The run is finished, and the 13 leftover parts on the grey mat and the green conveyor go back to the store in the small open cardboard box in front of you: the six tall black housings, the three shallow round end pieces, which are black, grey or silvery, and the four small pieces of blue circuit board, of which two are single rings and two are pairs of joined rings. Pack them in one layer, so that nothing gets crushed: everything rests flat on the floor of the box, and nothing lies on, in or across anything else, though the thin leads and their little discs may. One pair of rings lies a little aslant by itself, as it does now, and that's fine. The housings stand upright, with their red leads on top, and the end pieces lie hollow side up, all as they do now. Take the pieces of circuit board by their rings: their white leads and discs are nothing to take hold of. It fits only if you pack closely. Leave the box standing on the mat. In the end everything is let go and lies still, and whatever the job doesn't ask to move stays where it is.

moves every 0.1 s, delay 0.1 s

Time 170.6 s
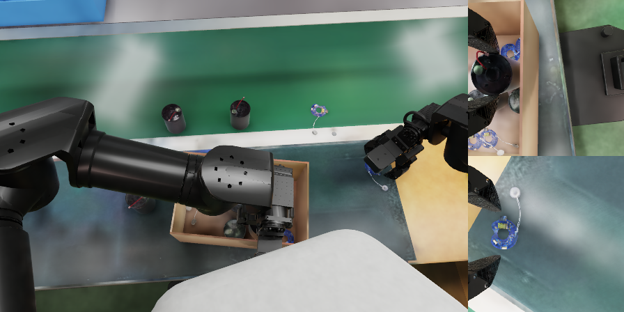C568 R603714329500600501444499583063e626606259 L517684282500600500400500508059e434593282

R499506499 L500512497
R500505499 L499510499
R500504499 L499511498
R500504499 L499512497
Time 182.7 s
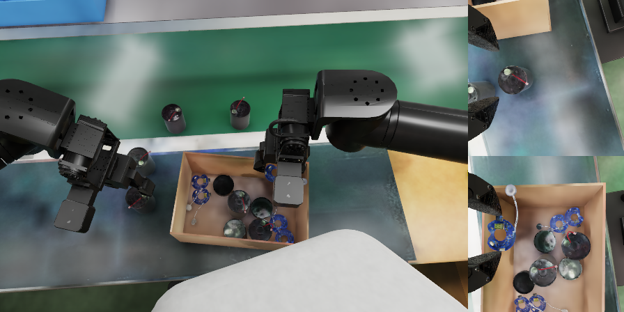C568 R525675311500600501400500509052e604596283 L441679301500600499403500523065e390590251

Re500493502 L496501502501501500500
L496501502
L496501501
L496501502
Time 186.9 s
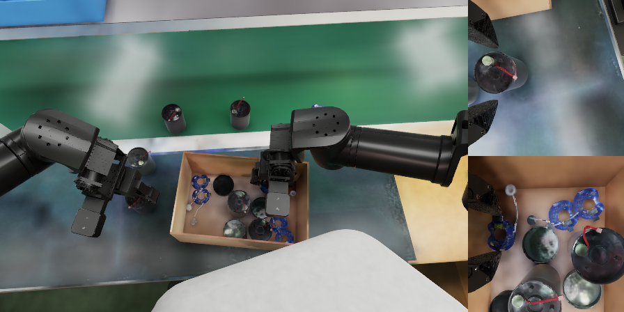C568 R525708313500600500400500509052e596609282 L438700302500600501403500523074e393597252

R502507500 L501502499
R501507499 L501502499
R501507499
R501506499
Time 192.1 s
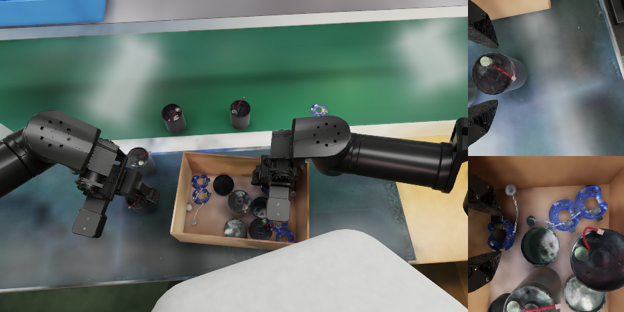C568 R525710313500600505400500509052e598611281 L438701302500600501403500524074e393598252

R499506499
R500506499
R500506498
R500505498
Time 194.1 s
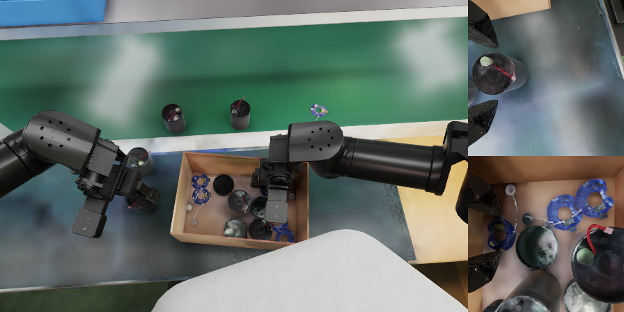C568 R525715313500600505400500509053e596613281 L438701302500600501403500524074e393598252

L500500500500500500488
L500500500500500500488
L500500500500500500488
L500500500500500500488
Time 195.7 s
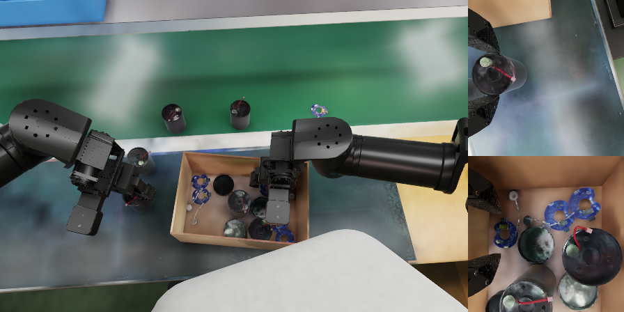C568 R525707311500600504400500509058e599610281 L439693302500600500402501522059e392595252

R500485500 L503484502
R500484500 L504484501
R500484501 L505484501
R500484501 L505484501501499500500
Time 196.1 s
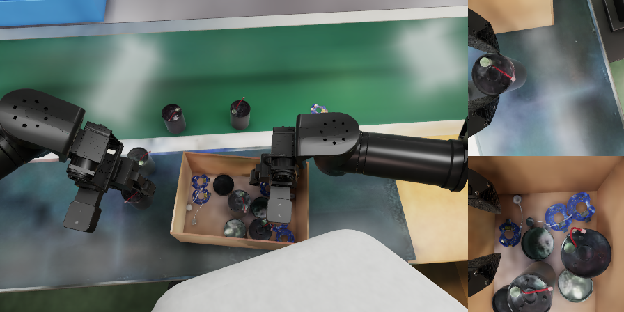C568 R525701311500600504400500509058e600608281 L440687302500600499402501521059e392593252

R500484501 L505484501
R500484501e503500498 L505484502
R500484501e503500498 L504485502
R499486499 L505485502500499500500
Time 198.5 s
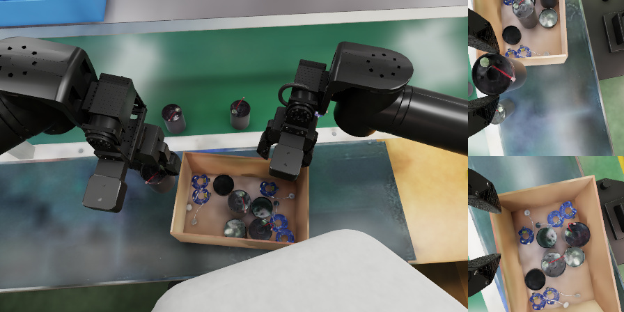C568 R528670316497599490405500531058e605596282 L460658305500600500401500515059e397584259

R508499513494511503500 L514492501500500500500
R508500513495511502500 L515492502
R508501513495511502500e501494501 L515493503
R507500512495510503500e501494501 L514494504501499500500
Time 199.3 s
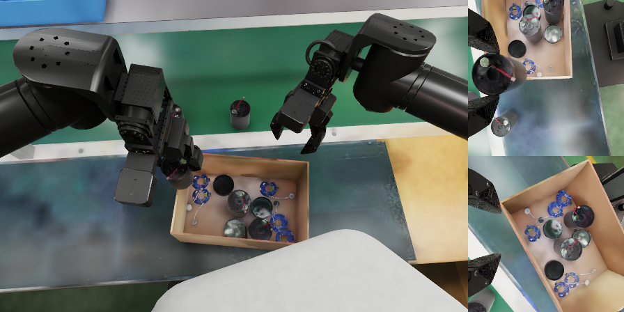C568 R533670326485597479418500558058e605595282 L471655306500600500401500513059e402583265

R508504512496512503500 L516497503500499500500
R507504512496511504500 L515497503e509492508
R507504512496511504500 L515498503e509492507
R508504512497512503500 L514499503
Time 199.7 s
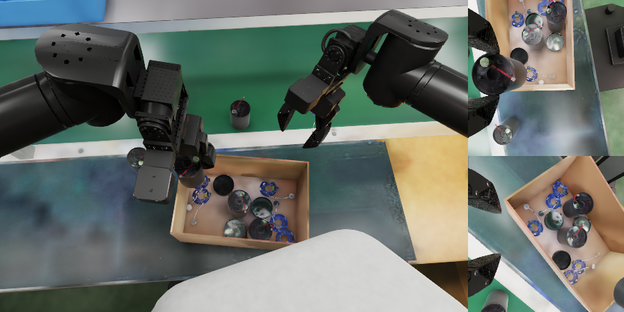C568 R536671331477594477429500570058e606596281 L477654307500600499401500512059e406582269

R508505512497512503500 L515500502
R507505512497512503500 L515500502
R508505512497513503500 L515501502500499499500
R507505512498512504500 L516501502
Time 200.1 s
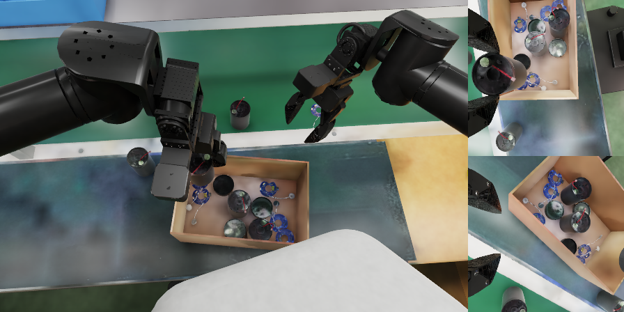C568 R538673336469592477442500581058e607598281 L483654308500600500401500512059e410581272

R505503507499507502500 L510501501
R505504506499508502500 L510500501
R505504510498511503500 L512500502
R508506511498512504500 L515501502
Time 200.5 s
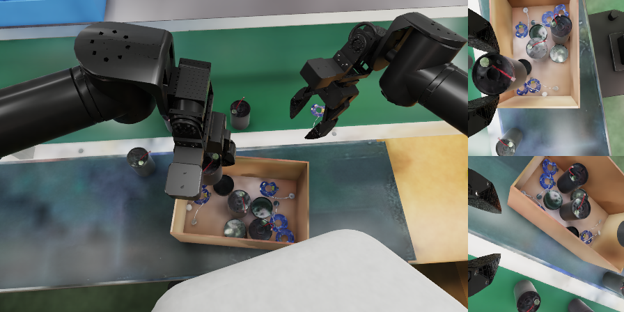C568 R540674339462590480454500589058e608599279 L487655309500600500401500511059e413581274

R508506512499512504500 L516501502501499500500e512495506
R508506511498513503500 L516500502e512495506
R507506511498513503500 L514500502
R504504506499508502500 L509500501
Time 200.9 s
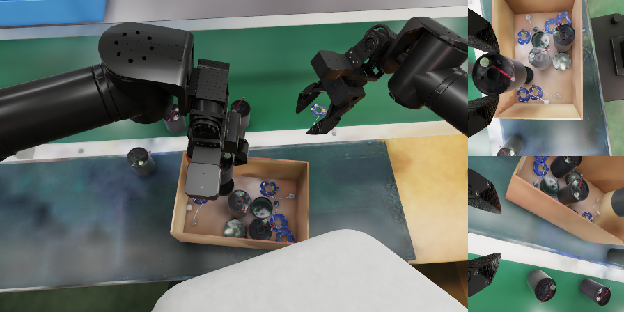C568 R543677344455588486470500595058e610601278 L493655310500600500401500510059e418580276

R505504506500508502500 L509500501
R505505510500511503500 L512501502
R507506511499513503500 L516501501
R507506510499513503500 L516501501499499500500
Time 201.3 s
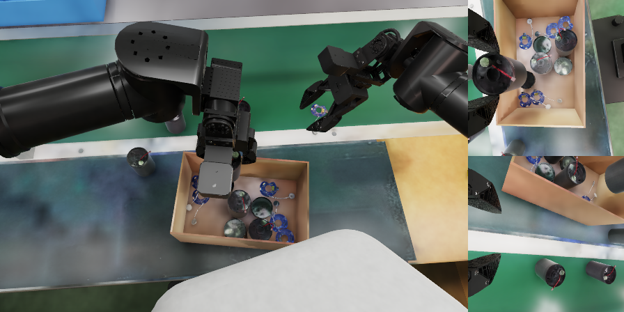C568 R545678348450586493485499599058e611602276 L498656311500600501401500510059e421580278

R508506511500514503500 L515502501
R507507511500514503500e505510492 L515502502
R506507510499514502500e503511493 L515502502
R505506510500514503500 L515501502
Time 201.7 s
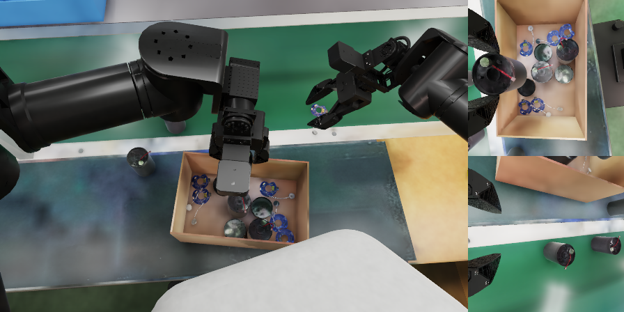C568 R548681353447585503505500600058e613604274 L504657311500600500400500509059e427581280

R505505510500514503500 L515502502
R507506510500514502500 L515502502500499499500
R503503506500508501500 L509501501
R504503505500508501500 L508502501
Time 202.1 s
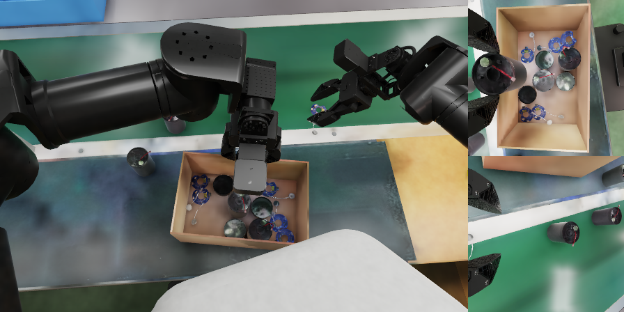C568 R550683358446583514524500597058e614607272 L509658312500600500400500509059e432582282

R505505509500512502500 L512504502
R507507510500515502500 L509503501
R507506511501515502500 L503500500
R506505510501515502500
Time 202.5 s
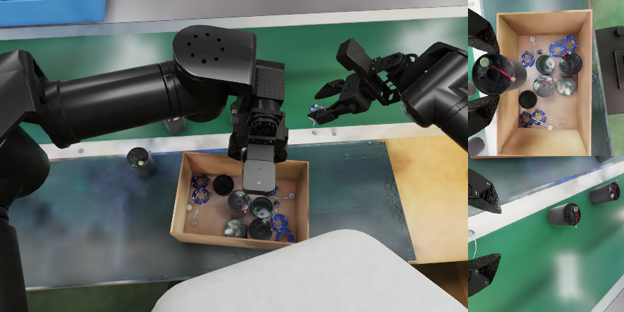C568 R553686362448582524542500591058e615609270 L512659312500600500400500509059e434583283

R506506510500515501500
R505507510500515501500
R504506511501515502500
R504507509500516502500e494516495
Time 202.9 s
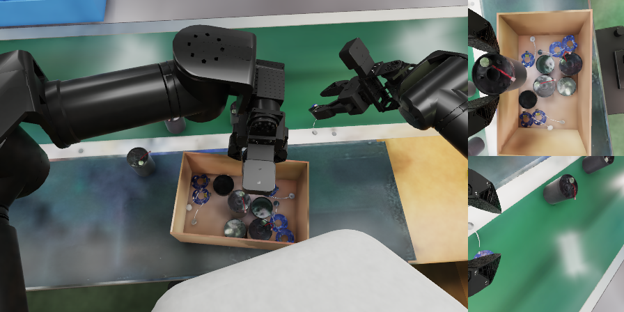C568 R556688367454581537561499579058e615612269 L512659312500600500400500509059e434583283

R505507509500516501500e492518496
R502506510500516502500
R503507510500516502500
R502505506500510501500
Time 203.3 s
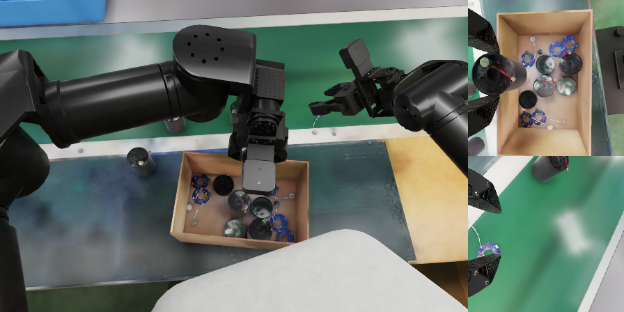C568 R558691371463580547578499562058e612617268 L512659312500600500400500509059e434583283

R502505504500509501500
R504505507500512500500
R502506505500511501500
R501506505500510501500
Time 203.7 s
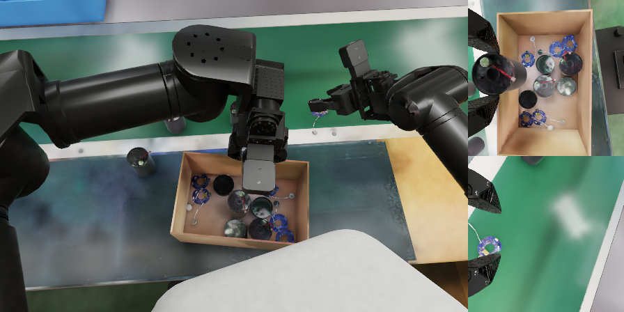C568 R560693374471580553587499549058e609621267 L512659312500600500400500509059e434583283

R503507504500510501500
R501506504500509501500
R502505503499508501500
R501505503499507501500
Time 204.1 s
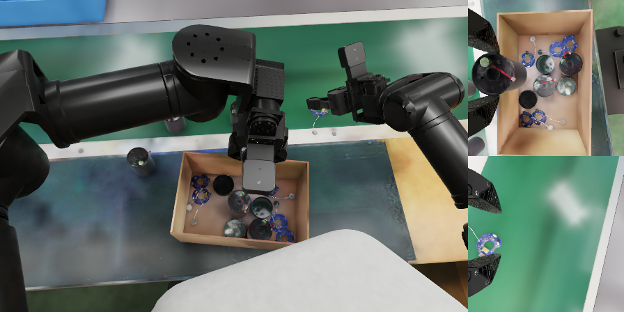C568 R561695376478580556593499537058e606625267 L512659312500600500400500509059e434583283

R501505503500507501500
R501505502500507501500
R501505501500506500500
R501504502500506500500
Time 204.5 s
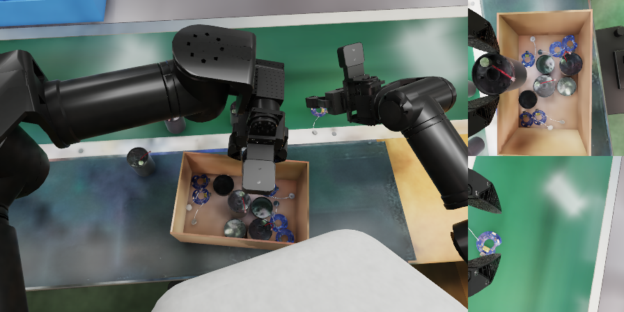C568 R562697377484580558596499528058e603627267 L512659312500600500400500509059e434582283

R500504502500505501500
R499503501500504501500
R500503500499504501500e492507499
R499504500499505501500
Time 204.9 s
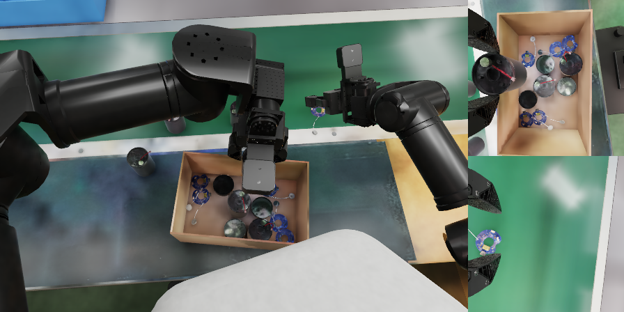C568 R562698378488580559598499521058e600629267 L512659312500600500400500509059e434582283

R500504501500506501500
R500505500500505500500
R500505500500505500500
R500505501500505501500
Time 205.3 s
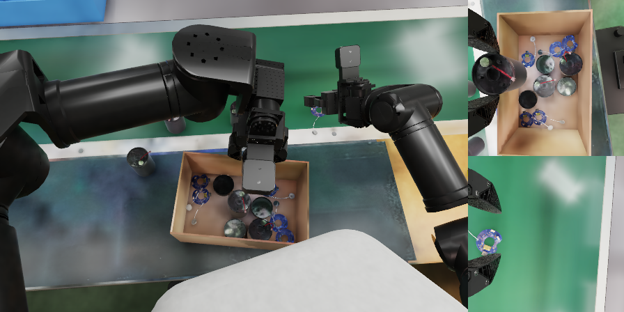C568 R563699378492580560599499514058e597632266 L512659312500600500400500509059e434582283

R500505500500506501500
R500504500500504501500
R498503499
hold
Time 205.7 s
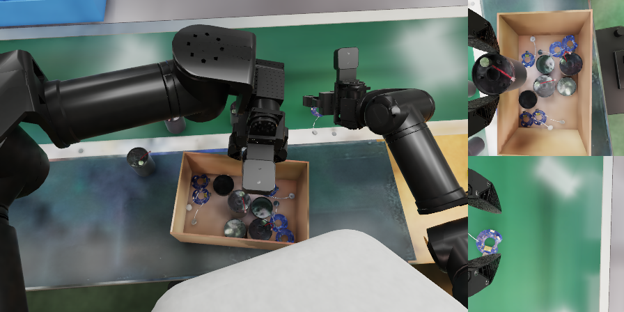C568 R563700379495580560600500508058e595634266 L512659312500600500400500509059e434583283

hold
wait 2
R500503500500501500494 L500506501
R500507500500501500494 L500512501
R499509499499500500488 L500517500
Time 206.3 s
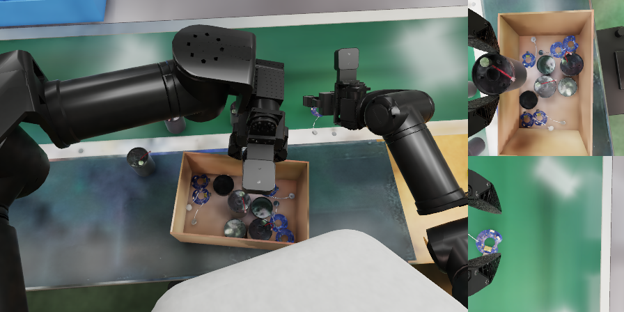C568 R563701379496579561600500507056e595634265 L512660313501600500400501508059e434583283

R500509499499500500488 L500518499500500501500
R499507500500500500488 L500516499
R499505500500500500488 L500515499
R499506499500500499488 L500516499
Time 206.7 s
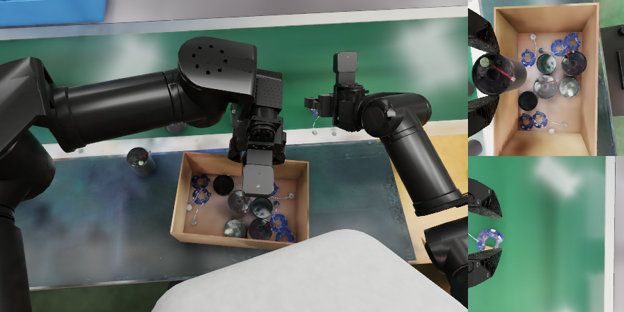C568 R563704379496580560600501507042e594634265 L512665313500600501400500508059e435586283

R499507499500500499488 L500518498
R499507499500500500492 L500518498e502515499
R499506499 L500517498e502516499
R500506499 L501516497
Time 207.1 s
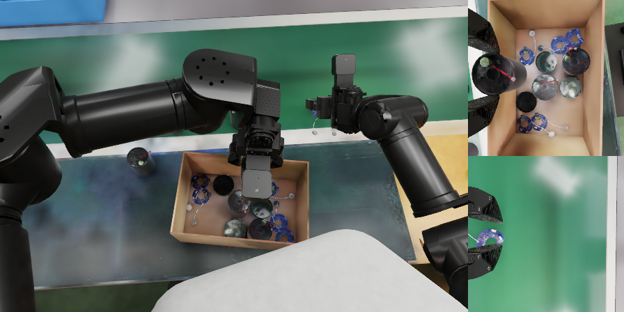C568 R563706379496580561600500506029e594635265 L512672313500600501400500508059e435589283

R499506499 L501516498
R499506498499501500500 L501516498
R499506498 L500517498
R499506499 L499517498
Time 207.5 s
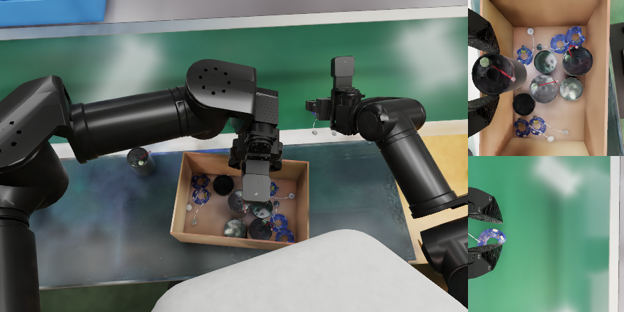C568 R563708378496580560600500506029e593635265 L512677313500600501400500508059e436593283

R500507500 L499517498
R499507499 L499517498
R499507499 L499517498
R499507499 L498517498e502514498
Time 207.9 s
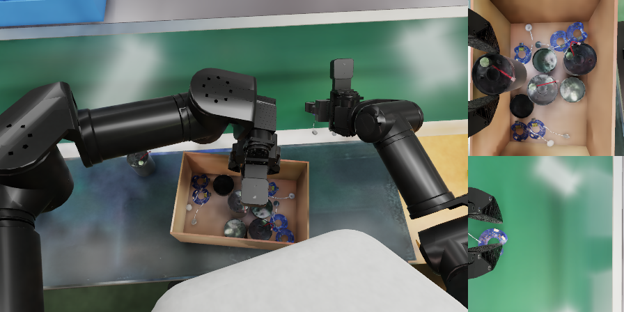C568 R563710379496580560600501505029e592635265 L512683314500600501400500508059e436596282

R499506499 L499514498e502513498
R499506499 L499512498
R499506499 L498511500
R499507499 L497512499
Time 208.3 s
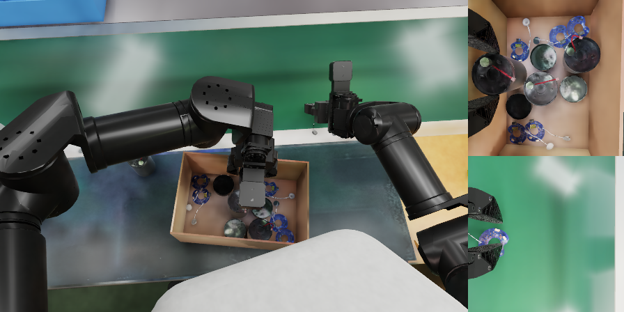C568 R563712378497580560600501505029e592636265 L511688314500600501400500508059e437599282

R499507499 L497512498
R499506499 L497511498
R499505499 L497510499
R499505499 L497509499
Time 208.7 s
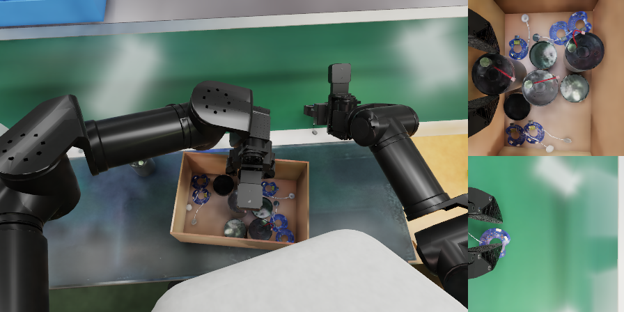C568 R563714378497580560600501505029e591636265 L510691314500600501400500508059e437601281

R499504500 L498509499
R499503499 L499506498e501508498
R499502500 L499506498e501509498
R499502500 L501506498
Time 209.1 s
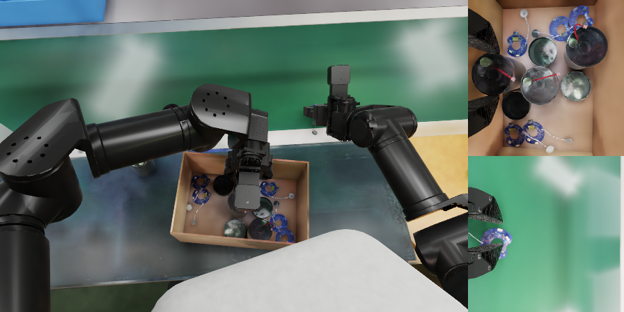C568 R563715378497580560600501505029e591636265 L509694314500600501400500508059e437602281

R499503500 L500506499
R499502500 L500506498
R499503500 L501506498
R499503500 L501506498
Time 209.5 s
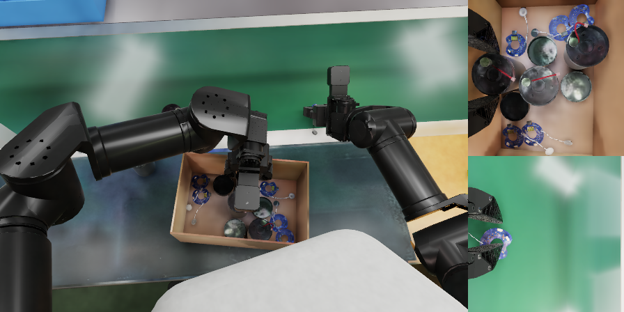C568 R563716378496580560600501505029e590636265 L509695314500600501400500508059e437604280

R500503499 L500506498
R500503499 L500506498
R500504499 L500506498
R500504498 L501505498
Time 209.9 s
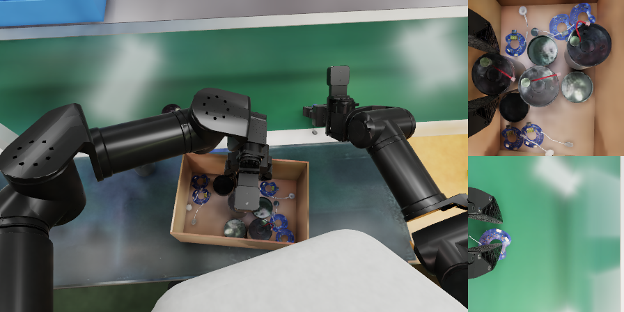C568 R563716379496580560600501505029e590636265 L509697314500600501400500508059e437605280

R501503498 L500505497
R501503498 L500506497
R501503498 L500506497
R501503498 L500506498
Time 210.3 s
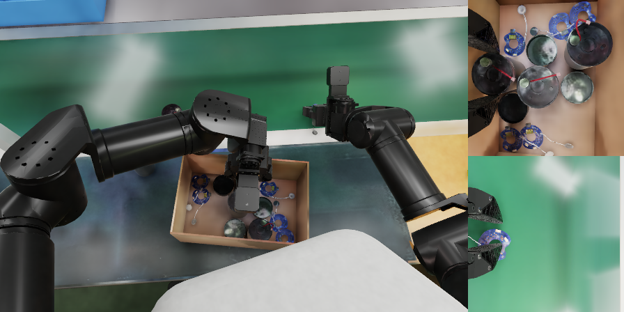C568 R563716379496580561600501505029e590636265 L509698314500600501400500508059e438605280

R500503498 L501504498e502507498
R500503498 L501503498e501507498
R500503498 L501502498
R500503498
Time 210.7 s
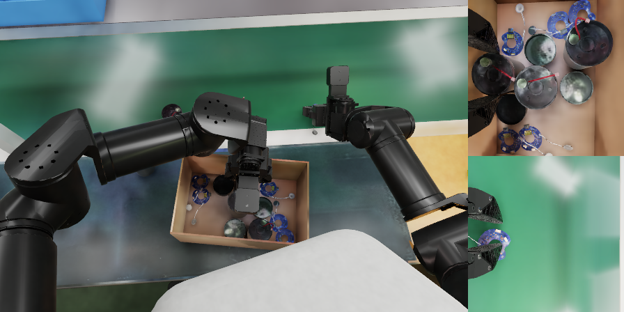C568 R563716379496579561600501505029e590636265 L509699314500600500400500508059e438607280

R500503498
R500503498
R500503498
R500503497
R500503497
R500503497
R500502498
R500502498
R500502498
R500502497
R500501496
R500501496
R500501498
hold
